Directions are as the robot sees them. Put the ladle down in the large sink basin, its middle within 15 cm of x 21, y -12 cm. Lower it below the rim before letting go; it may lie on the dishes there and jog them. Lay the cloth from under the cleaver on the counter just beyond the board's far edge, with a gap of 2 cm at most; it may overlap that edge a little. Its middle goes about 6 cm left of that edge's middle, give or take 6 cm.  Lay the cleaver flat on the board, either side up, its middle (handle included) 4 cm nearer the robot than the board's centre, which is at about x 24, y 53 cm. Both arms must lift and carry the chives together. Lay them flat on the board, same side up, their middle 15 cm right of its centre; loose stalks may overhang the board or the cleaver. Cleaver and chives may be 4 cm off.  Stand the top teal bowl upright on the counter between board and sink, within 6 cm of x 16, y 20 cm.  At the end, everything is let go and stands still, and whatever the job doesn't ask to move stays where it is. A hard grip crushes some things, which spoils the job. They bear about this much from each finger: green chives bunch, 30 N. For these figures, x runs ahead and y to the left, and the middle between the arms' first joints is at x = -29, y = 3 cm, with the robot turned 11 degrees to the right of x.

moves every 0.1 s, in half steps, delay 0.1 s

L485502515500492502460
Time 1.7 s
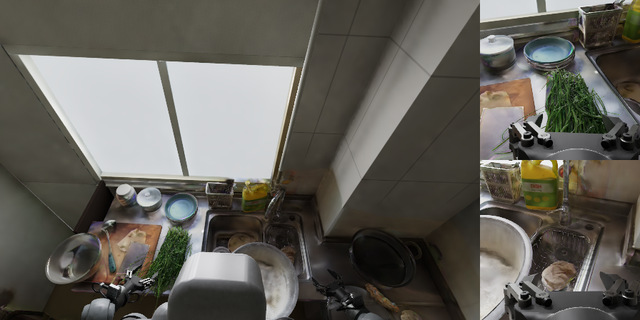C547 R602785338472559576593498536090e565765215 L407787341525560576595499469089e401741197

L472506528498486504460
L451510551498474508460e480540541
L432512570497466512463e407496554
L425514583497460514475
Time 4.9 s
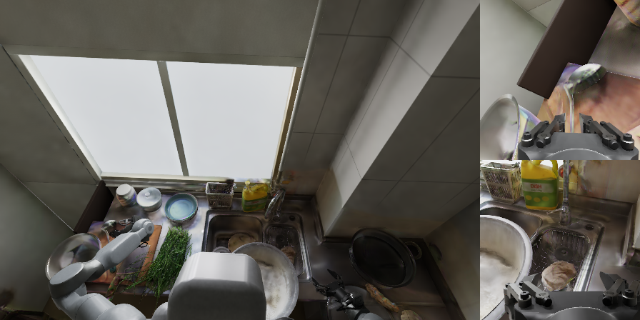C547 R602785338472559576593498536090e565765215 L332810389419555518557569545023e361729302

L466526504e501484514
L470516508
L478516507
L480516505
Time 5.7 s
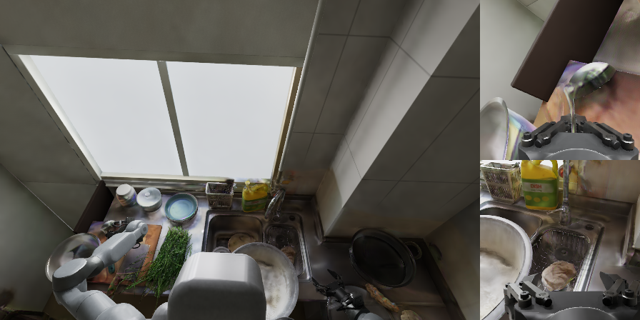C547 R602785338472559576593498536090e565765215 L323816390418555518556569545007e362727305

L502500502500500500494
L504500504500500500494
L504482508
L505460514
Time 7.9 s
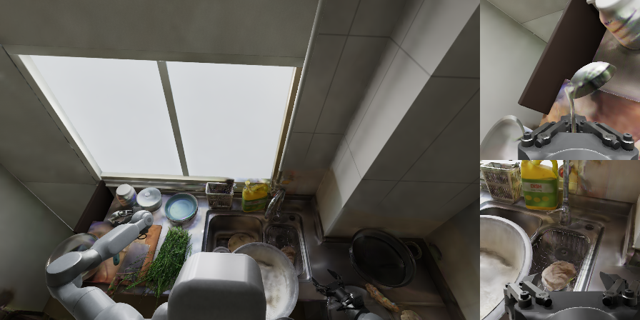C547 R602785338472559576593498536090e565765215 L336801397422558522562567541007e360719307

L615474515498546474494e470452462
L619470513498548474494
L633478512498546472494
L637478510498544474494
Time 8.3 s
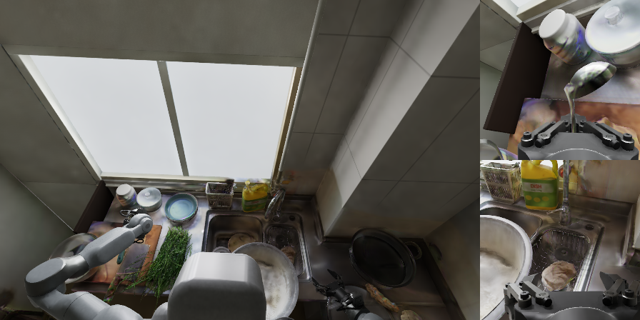C547 R602785338472559576593498536090e565765215 L358797400444571543582555516007e354711299

L647482509497540476494
L645488505495536480494
L650498503495530482494
L648504501493524484494
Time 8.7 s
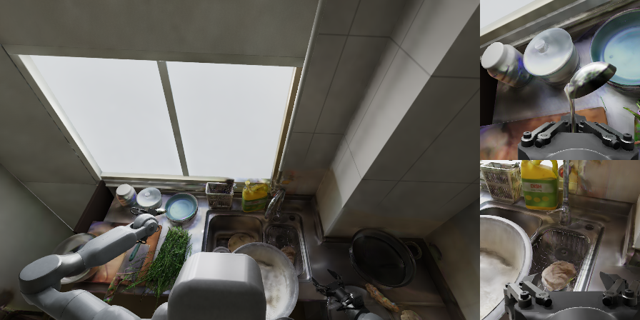C547 R602785338472559576593498536090e565765215 L391794402474580553592538488007e354704301

L652508499491522485494
L650506501493520486494
L648508499493520486494
L648508499493518486494e550496571
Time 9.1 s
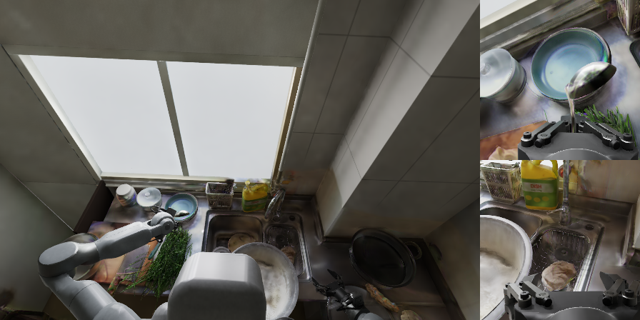C547 R602785338472559576593498536090e565765215 L422795402490585551592527472007e361704313

L644510499493518486494e556492573
L642508503493520488494
L642510501493518488494
L644508501493518486494
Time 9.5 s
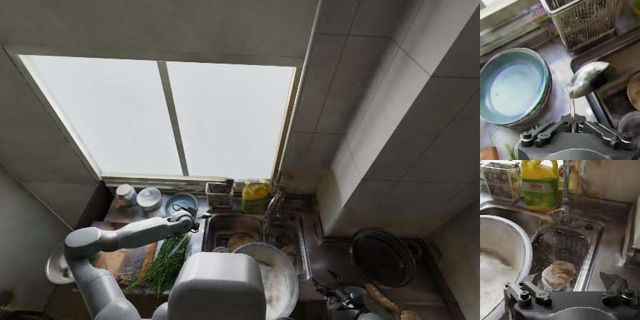C547 R602785338472559576593498536090e565765215 L452797402505588547590517459007e373704327

L644512499491518487494
L642512501491516487494
L634534502493516488494e587508553
L622554503493516490494e591512547
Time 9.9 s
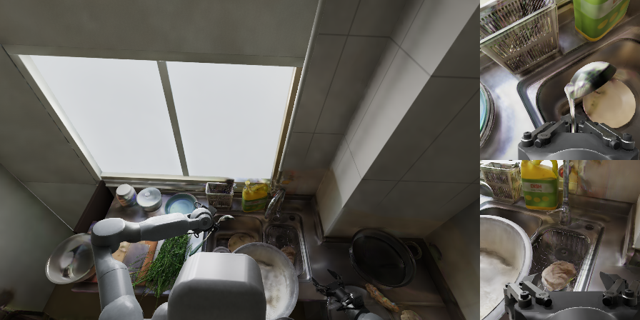C547 R602785338472559576593498536090e565765215 L483800402520589541584506447007e389708339

L586584503492512496494
L562600506494506498494
L536616504494504500494
L526620502494504502494e569542512
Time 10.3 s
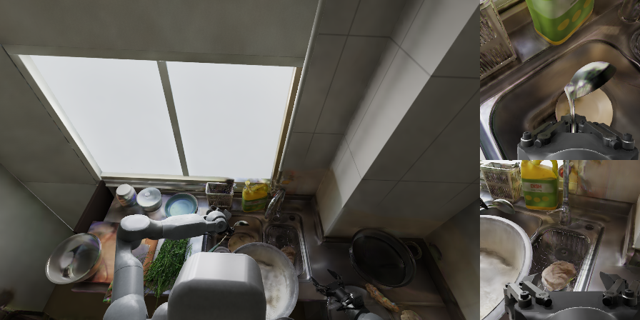C547 R602785338472559576593498536090e565765215 L501817402526590535580501439007e406714346

L516624505494500504494e571542508
L514622505496502504494
L510622503494502504494
L510622505494500504494
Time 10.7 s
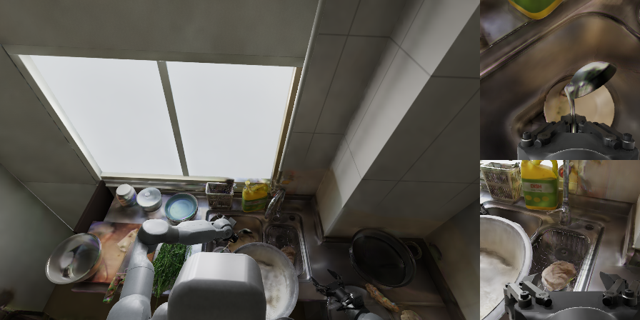C547 R602785338472559576593498536090e565765215 L506841403525592531578500437007e420725346

L508600508
L502582504498500502494
L498562504
L498550504
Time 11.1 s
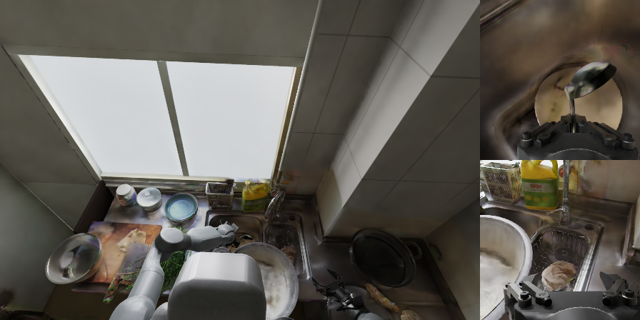C547 R602785338472559576593498536090e565765215 L508859403524592529577500436007e432735343

L498544502
L498542500
L500526498500500500524
L500510498498498500524
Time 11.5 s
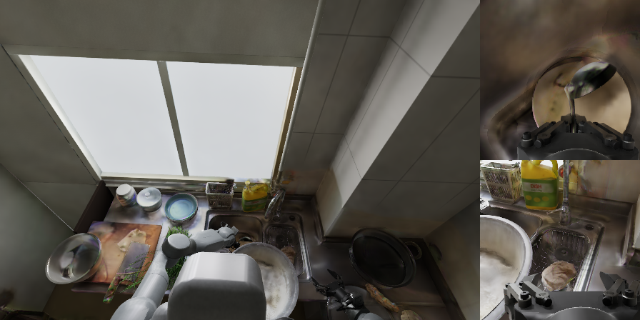C547 R602785338472559576593498536090e565765215 L508868404524593530577501436008e438741340

L502500500498498498519
L504502494498500498506
L502504492
L502504494
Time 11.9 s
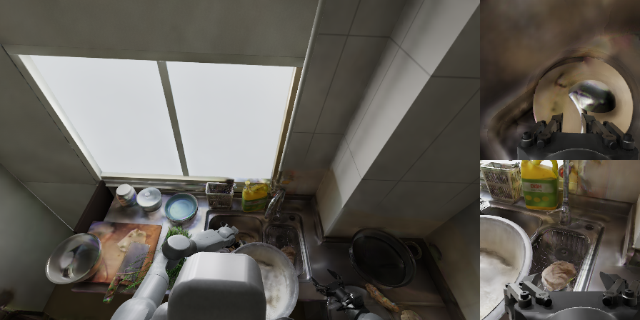C547 R602785338472559576593498536090e565765215 L508868405524593530578500437030e438742339

L502502494
L502502496
L502502496
hold
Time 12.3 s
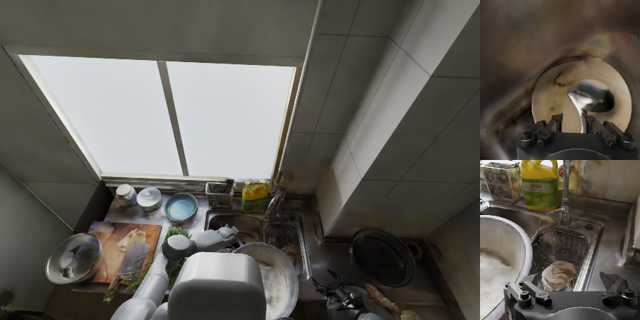C547 R602785338472559576593498536090e565765215 L508869404524593529577500437030e438742339

hold
L494482494
L489462491
L481422491
L481394485
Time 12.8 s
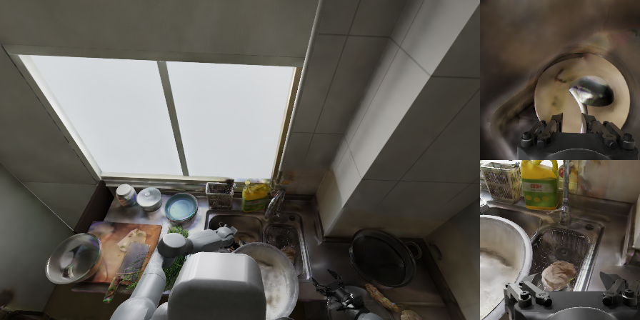C547 R602785338472559576593498536090e565765215 L505864402523593529578500437030e431739341

L479372477
L480360469
L466358466504500496500
L454362465508498494500
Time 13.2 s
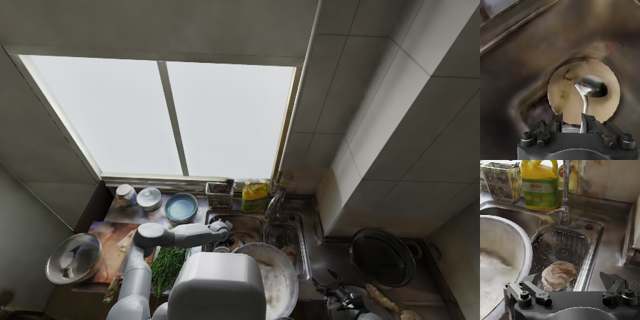C547 R602785338472559576593498536090e565765215 L498839398523593529578501438030e411726343

L431382456510496491500
L419392455513492489500
L403412450515488489500e372440434
L397422448517488487500e375446413
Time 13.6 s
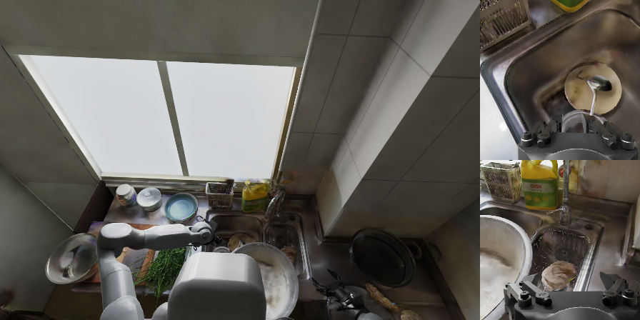C547 R602785338472559576593498536090e565765215 L481817391526589539582501443030e385714335

L384434445519488489500
L384438445517486489500
L386446439515486489500
L384450439517486489500e408484329
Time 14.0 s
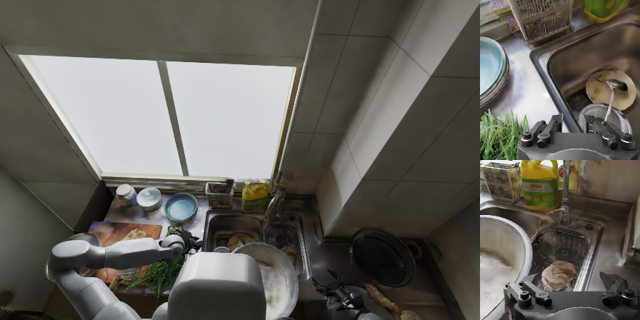C547 R602785338472559576593498536090e565765215 L459805382527581551587502451030e363706316

L382466431513486491524e427486316
L384474429513486491524
L381484427512486493516
L379496421510486493500
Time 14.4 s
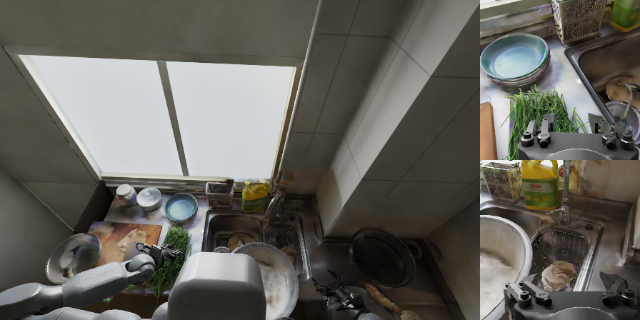C547 R602785338472559576593498536090e565765215 L433796370527572564592501460050e347702279

L379504423510486495500
L377510421508486498500
L377512423506486498500e526428402
L369512424508484498500e528424430
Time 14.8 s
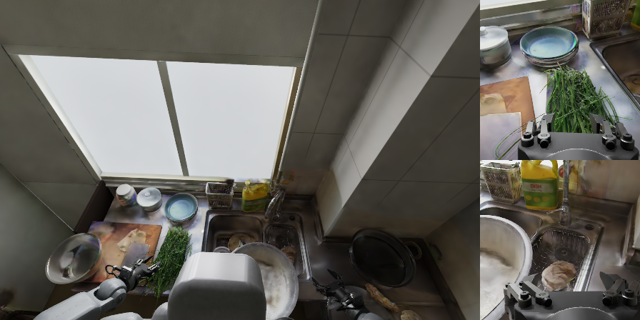C547 R602785338472559576593498536090e565765215 L406796352523566572595500470054e349690244

L367512422508486500500
L365516420506486500500
L376522431506486500500
L382526441508486500500e504482502
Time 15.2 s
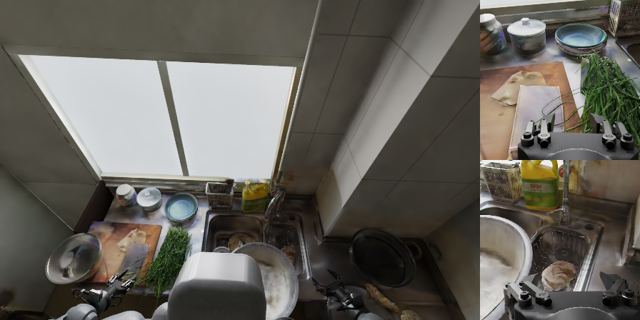C547 R602785338472559576593498536090e565765215 L381798337518560578598499479054e354679233

L401542458508488500500e488506527
L412560469504490502500
L437552486504494500500
L449540491504494502500
